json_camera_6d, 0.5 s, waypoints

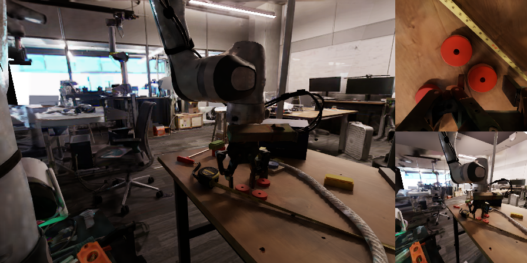R 116 141 526, 1 98 21, -100 3 -7, 47. Camera 269, -2 -98 -22
{"arm": {"position": [0.116, 0.141, 0.526], "rotation": [0.073, 0.206, -0.976, -0.997, 0.025, -0.069], "gripper": 0.047}}

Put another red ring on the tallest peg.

{"arm": {"position": [0.117, 0.143, 0.528], "rotation": [0.073, 0.212, -0.974, -0.997, 0.035, -0.067], "gripper": 0.047}}
